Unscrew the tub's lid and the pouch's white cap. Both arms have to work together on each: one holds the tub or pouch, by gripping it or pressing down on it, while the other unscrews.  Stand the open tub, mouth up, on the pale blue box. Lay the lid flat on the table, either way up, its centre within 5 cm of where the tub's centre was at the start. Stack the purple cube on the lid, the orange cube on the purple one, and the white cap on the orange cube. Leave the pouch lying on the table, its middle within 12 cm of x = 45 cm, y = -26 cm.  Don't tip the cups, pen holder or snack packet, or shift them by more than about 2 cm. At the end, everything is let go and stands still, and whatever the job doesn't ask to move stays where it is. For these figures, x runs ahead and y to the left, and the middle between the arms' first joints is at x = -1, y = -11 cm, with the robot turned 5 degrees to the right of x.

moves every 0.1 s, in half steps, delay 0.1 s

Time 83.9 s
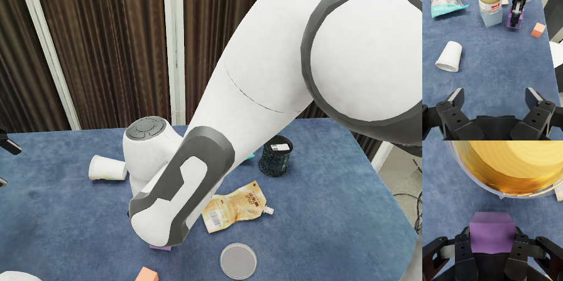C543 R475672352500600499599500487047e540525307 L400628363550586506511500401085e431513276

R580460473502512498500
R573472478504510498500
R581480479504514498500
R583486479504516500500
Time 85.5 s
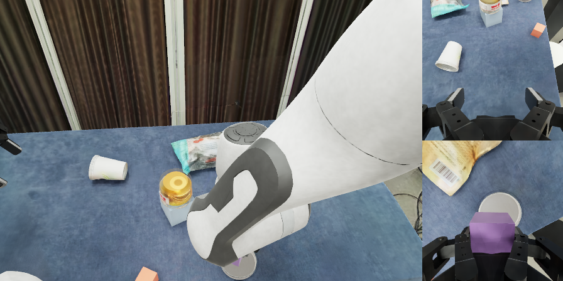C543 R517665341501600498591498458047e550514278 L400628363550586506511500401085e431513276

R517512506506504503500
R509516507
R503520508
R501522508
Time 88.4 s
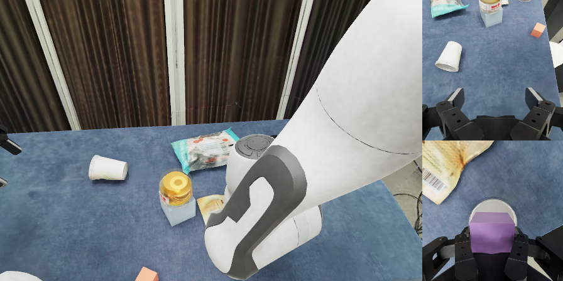C543 R520670342501600501590499457047e550515286 L400628363550586506511500401085e431513276

R500516496498502502523
R498514496498502502523
R498514498498502504522
R498514498498502504509
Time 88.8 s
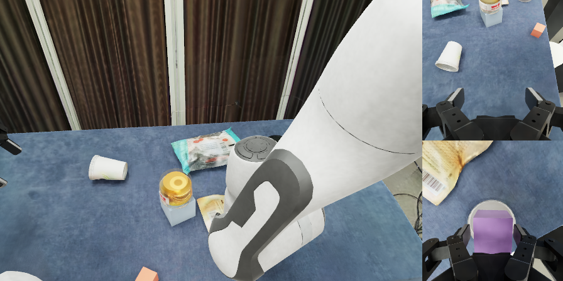C543 R521671341502600501590499457066e551515286 L400628363550586506511500401085e431513276

R498514498
R498510498
R498506500
hold
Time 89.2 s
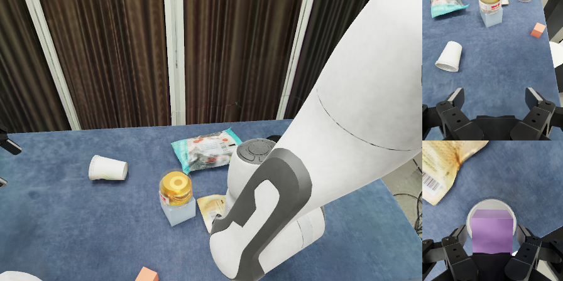C543 R521672341500600500590500456070e551515288 L400628363550586506511500401085e431513276

R498498504
R498496504
R498496504
R500470504
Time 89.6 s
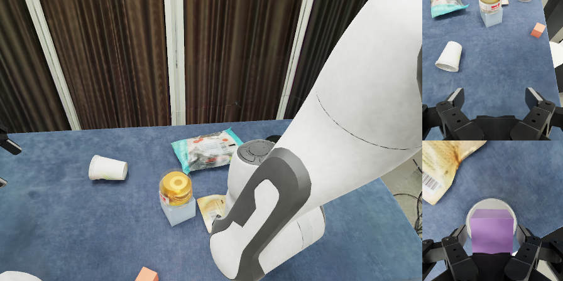C543 R521673341500600500590500456070e551515289 L400628363550586506511500401085e431513276

R500444502
R498418500
R495398495
R466404484505498495500
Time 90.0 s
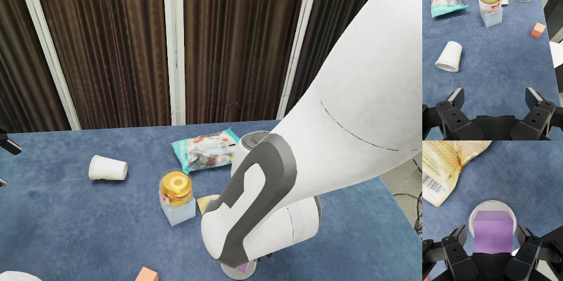C543 R521669342498600497590500455070e550515284 L400628363550586506511500401085e431513276

R441420473506498497500
R441444469
R430468464
R422484461
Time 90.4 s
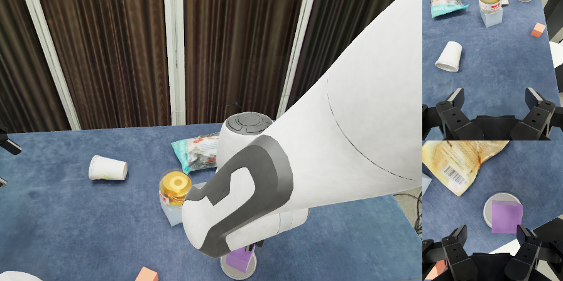C543 R514659342499600500591501458070e550513271 L400628363550586506511500401085e431513276

R412492460
R429494466
R426504465496504498484
R421512467496502498484
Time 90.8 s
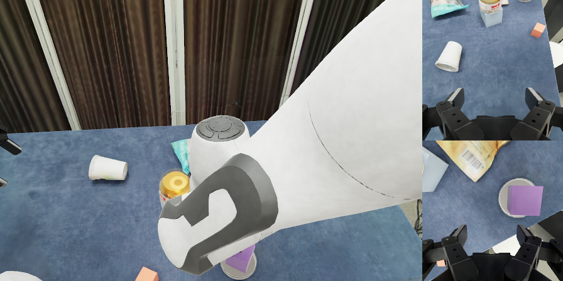C543 R502657338499600502591502458069e549513270 L400628363550586506511500401085e431513276

R409520465496502498485
R427518471
R423522471496500498500
R421526473
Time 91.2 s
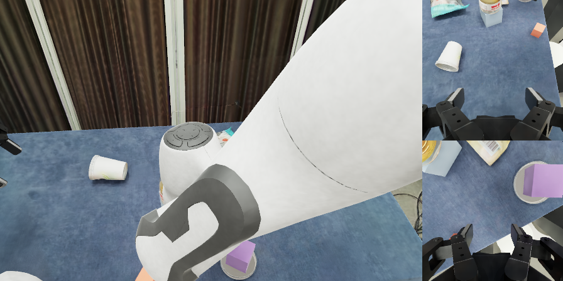C543 R492659334499600501591501458055e547514274 L400628363550586506511500401085e431513276

R417528472498498498500
R428524476
R434524476
R444520481
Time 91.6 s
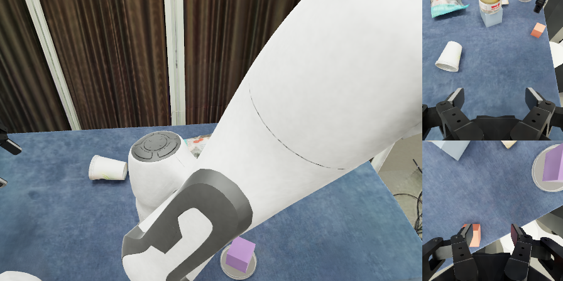C543 R482662332500600501591500459055e544515282 L400628363550586506511500401085e431513276

R448518482
R452514478
R456512479
R464510482500498500500
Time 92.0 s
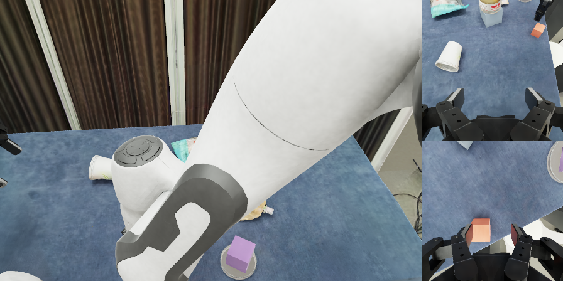C543 R476664330500600500591500459055e543517289 L400628363550586506511500401085e431513276

R472508485
R475508487
R477508487
R475508487
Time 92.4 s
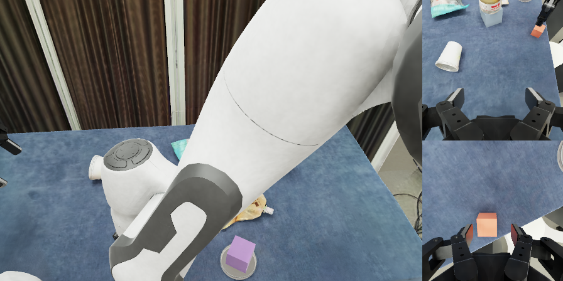C543 R472665329499600499592500460055e542518292 L400628363550586506511500401085e431513276

R481506490
R485506490
R491504493
R495504493
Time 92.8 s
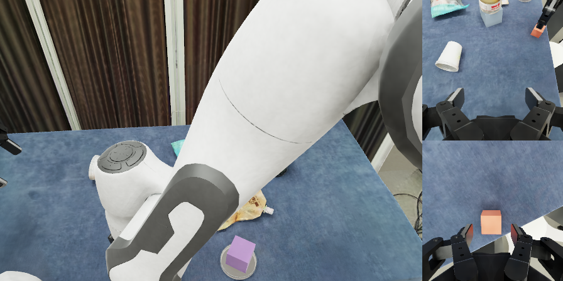C543 R470665329499600499592501460055e541519294 L400628363550586506511500401085e431513276

R495502493
R495502493
R495502491
R497502494
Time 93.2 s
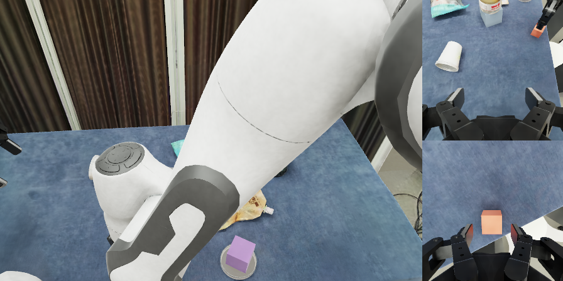C543 R469665328499600499592501460055e541519294 L400628363550586506511500401085e431513276

hold
hold
R504500502
hold
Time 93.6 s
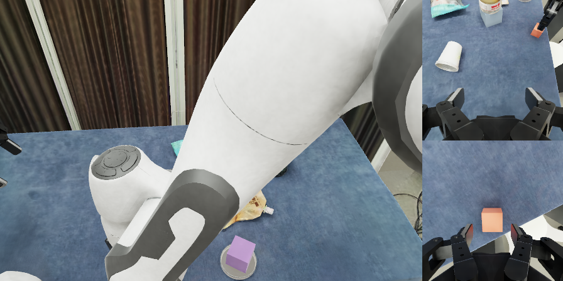C543 R469666327499600500592500460055e540519294 L400628363550586506511500401085e431513276

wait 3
R502518502
R502536502500498498500
R500544500
R494550497
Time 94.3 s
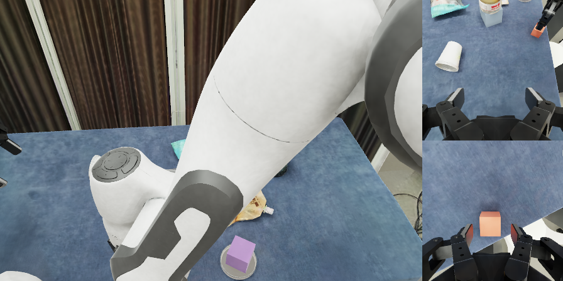C543 R470668328502600501592499460055e540520296 L400628363550586506511500401085e431513276

R489544495
R488536497
R488528497
R488522499
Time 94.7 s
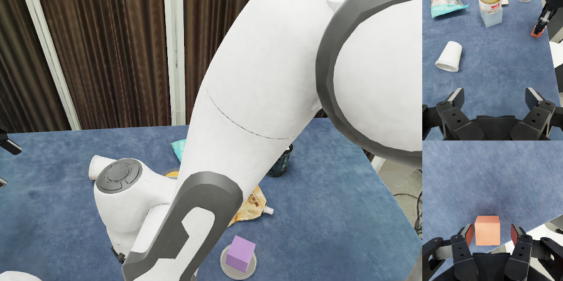C543 R471674328503600500592498461055e537523302 L400628363550586506511500401085e431513276

R488518499
R488516499
R488510499
R488504499
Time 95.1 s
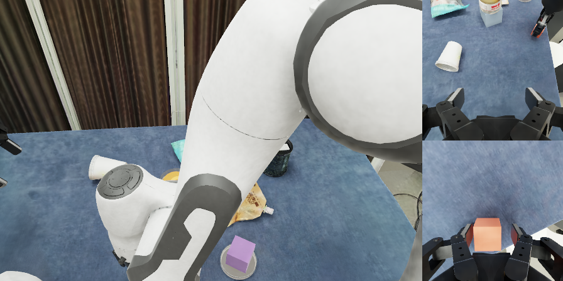C543 R471678328503600499592497461055e536525305 L400628363550586506511500401085e431513276

R488496499
R490490501
R490490499501500506477
R490492499501498506477
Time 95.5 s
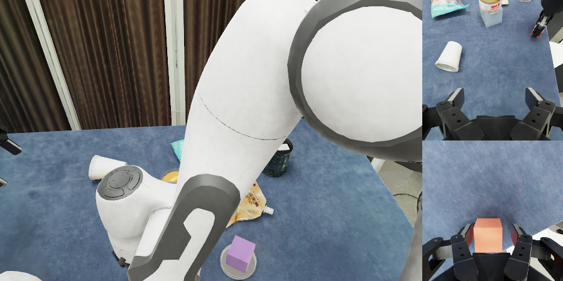C543 R471678328503600499592497461054e535526306 L400628363550586506511500401085e431513276

R492492499502498504478
R492492497502498504494
R494492497
R494492497
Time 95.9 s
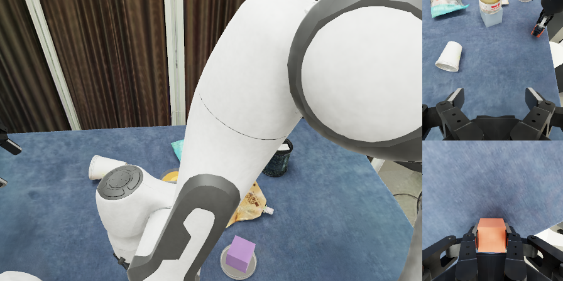C543 R470678328502600499592498461032e535526306 L400628363550586506511500401085e431513276

R498494498
R500494496
R502494496
R504496496
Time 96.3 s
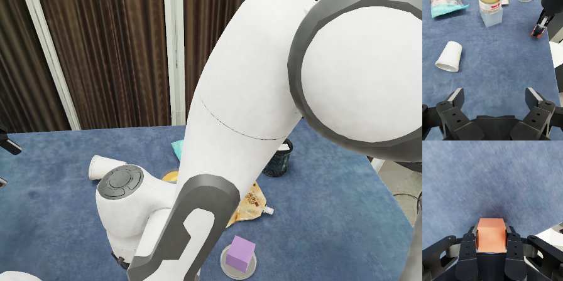C543 R469678328500600500592500461032e535526306 L400628363550586506511500401085e431513276

R504496498
R504496498
R504494500
R504494500
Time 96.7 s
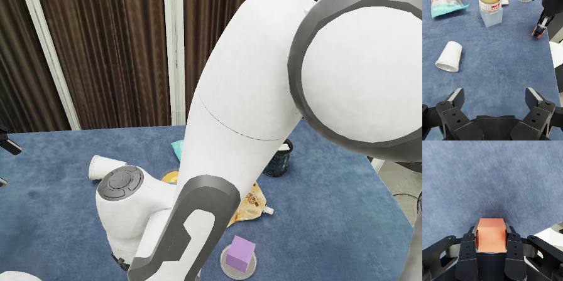C543 R469678328500600500592500462032e535525305 L400628363550586506511500401085e431513276

R504494502
R502496502
hold
hold
hold
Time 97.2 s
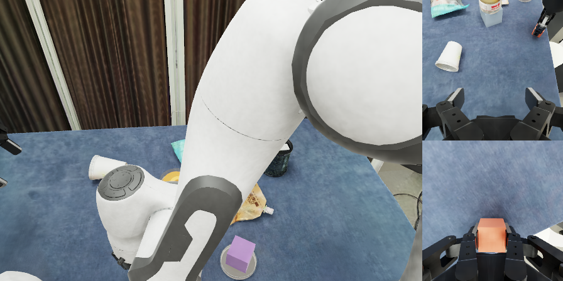C543 R469677328500600500592500462032e536525305 L400628363550586506511500401085e431513276

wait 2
R504474500
R508446501
R537426510
R570414522
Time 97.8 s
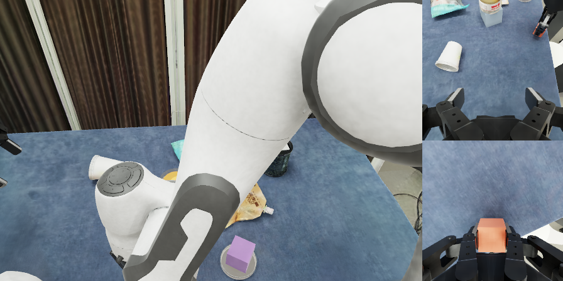C543 R469674327499600499592500462032e537523302 L400628363550586506511500401085e431513276

R597420529
R609430531504502496500
R602442526507502495500
R596448523505502495500
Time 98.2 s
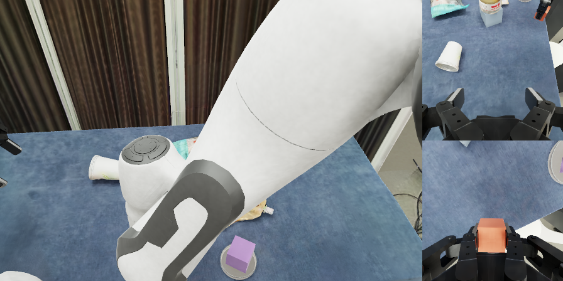C543 R479663331498600498592501461032e544517287 L400628363550586506511500401085e431513276

R590450521
R580456519
R584460524
R588464524502502500500
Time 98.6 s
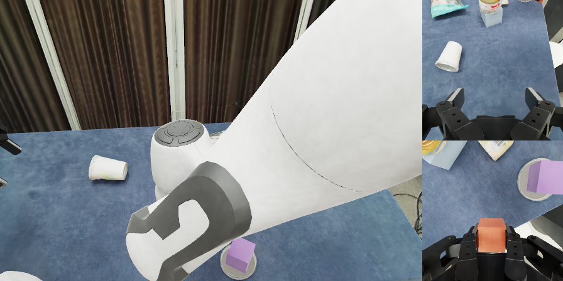C543 R492657334500600499592499461032e547514272 L400628363550586506511500401085e431513276

R576470519
R579478517500504500500
R581484515500504500500
R571488512498504502500
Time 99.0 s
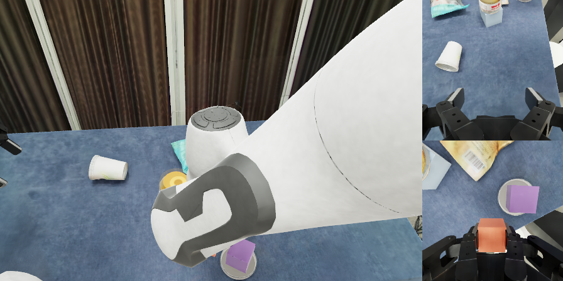C543 R505654339501600501591499460032e549514264 L400628363550586506511500401085e431513276

R569494512498506502500
R561496511
R553498512
R547498511
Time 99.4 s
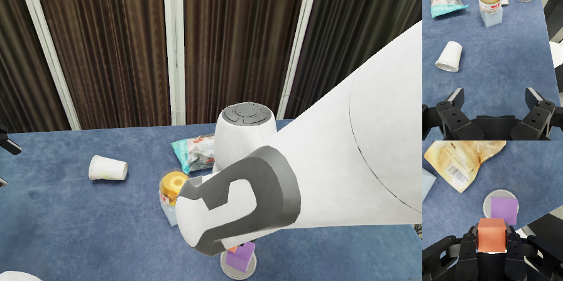C543 R516653341501600500590500457032e551514261 L400628363550586506511500401085e431513276

R533498510
R521506508
R513510506500502500500
R509516507
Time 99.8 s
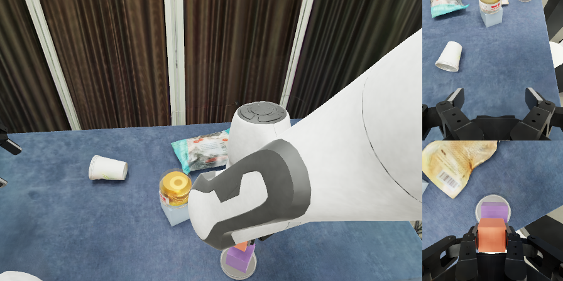C543 R520654341501600500590499457032e552514261 L400628363550586506511500401085e431513276

R507520507
R505524507
R503528506
R501528508
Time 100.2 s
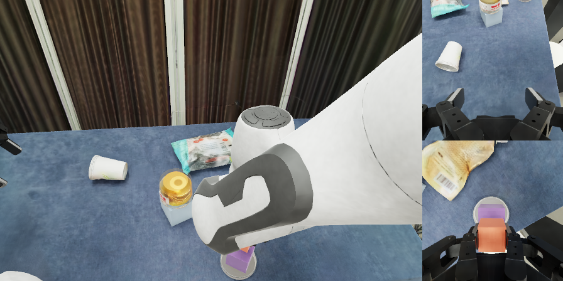C543 R522655341501600502590500456032e552514261 L400628363550586506511500401085e431513276

R499526508
R495524507
R495520507
R495518507
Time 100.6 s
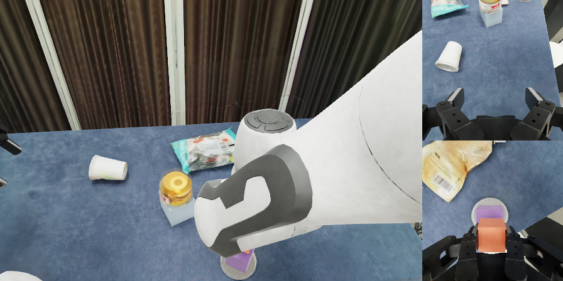C543 R522656341500600502590500456032e552513262 L400628363550586506511500401085e431513276

R495516507
R495516507
R495516507
R493512507
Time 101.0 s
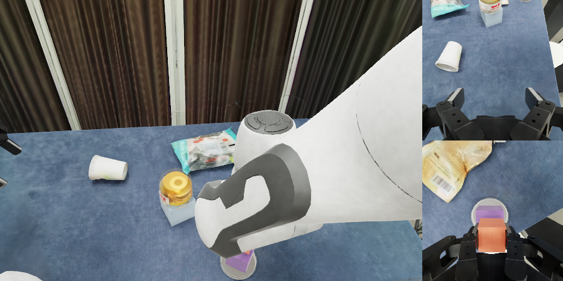C543 R522657341501600502590500456032e551513264 L400628363550586506511500401085e431513276

R493508505
R494502503
R496498502
hold
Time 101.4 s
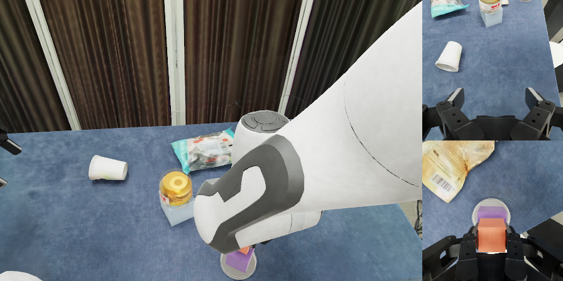C543 R521659342500600500590500456032e551513268 L400628363550586506511500401085e431513276

R502496498
R504496496
R504496496
R504496496
R504496496
R504496496
R504496496
R504496496
R504508496
R502518496
R502518498
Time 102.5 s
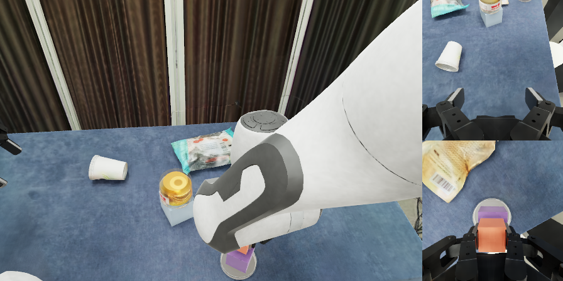C543 R521659342500600500590499456032e551513268 L400628363550586506511500401085e431513276

R500516500
R498512502500500502523
R498510504500500502523
R497510506498500502521
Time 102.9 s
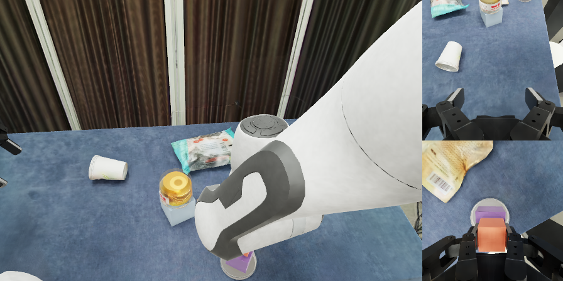C543 R522660342501600501590499456039e551513268 L400628363550586506511500401085e431513276

R498510504498500502508
R496510502
R496508502
R494506501
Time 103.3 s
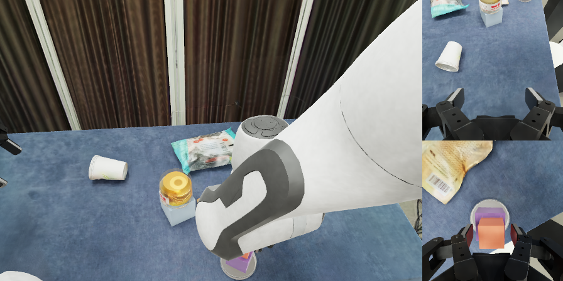C543 R522661342501600500590499456054e551513270 L400628363550586506511500401085e431513276

R496502504
R495498505
R497496506
R500496502
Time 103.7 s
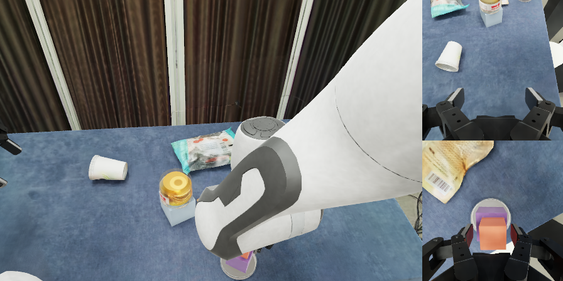C543 R521661342500600500590500456054e550513271 L400628363550586506511500401085e431513276

R502472500
R502446498
R504426500498504500500
R510408503500508500500
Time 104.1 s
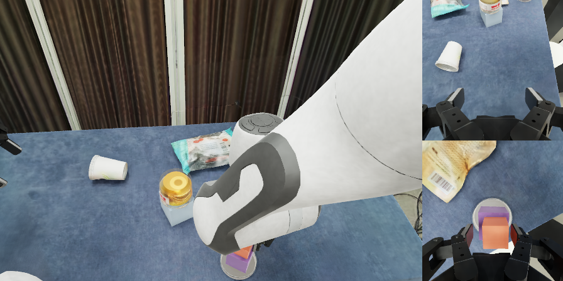C543 R521660343501600498590499457054e551513270 L400628363550586506511500401085e431513276

R515420510498516500500 L530500503500504502460
R519440510496522500500 L560500507500508502460
R521462512494530499500 L588500508500512502460
R517478508494526499500 L577498509500508502460
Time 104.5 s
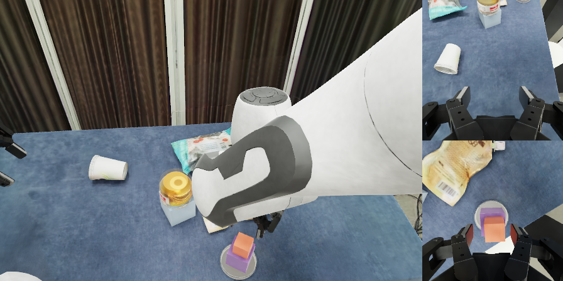C543 R522651345502600496588496452054e551513263 L404628364550586504508500400061e432513276

R519486510492528499500 L581496509502506502460
R518492514488530497500 L583496512502504502460
R518494518486534496500 L593496513502506500472
R512498516488526497500 L575498511500502500486
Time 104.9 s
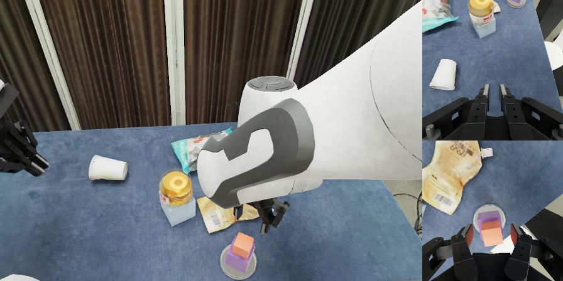C543 R526649348502600493581494441054e551513264 L416628365549587500501500400008e436513274

R510502519486526496473 L579498511500502500500
R510506519484528496473 L583498514502504500500
R512506521484532496475 L593498515502506500500
R508504517486526498490 L575498513
